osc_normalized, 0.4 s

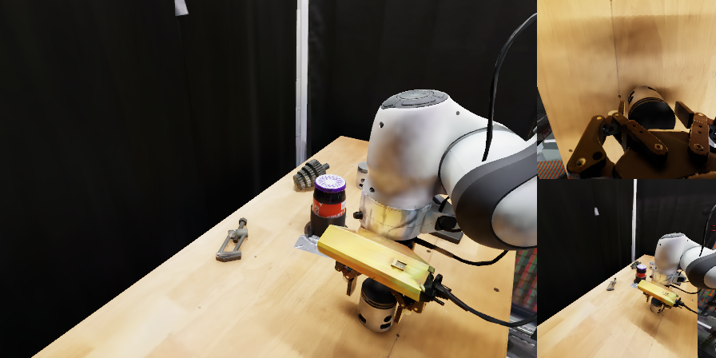R 500 220 31, 0 0 -100, 100 -7 0, 79. Camera 412 612 475, 53 -69 -48, -80 -60 -3

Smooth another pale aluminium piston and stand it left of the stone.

[-0.004, -0.005, 0.146, -0.008, -0.006, -0.001, -0.99]
